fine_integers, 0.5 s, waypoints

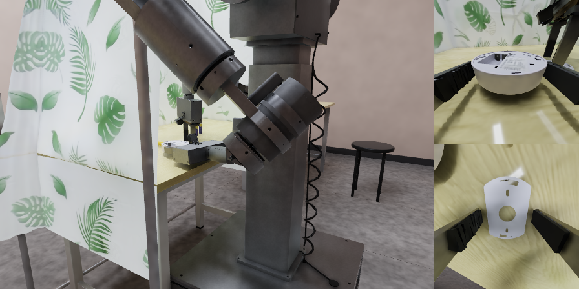R 326 -52 21, 1 0 -100, 85 -52 1, 68. L 267 81 27, 96 -27 -9, -27 -96 0, 94. Camera -369 835 278, 52 -82 -24, -84 -54 0
32610,-5176,2113,27351,15328,49,6768,26653,8110,2732,21747,-2985,19805,9359

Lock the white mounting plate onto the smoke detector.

32564,-5222,1172,27366,15288,25,6792,26675,8120,2744,21749,-2983,19803,7870
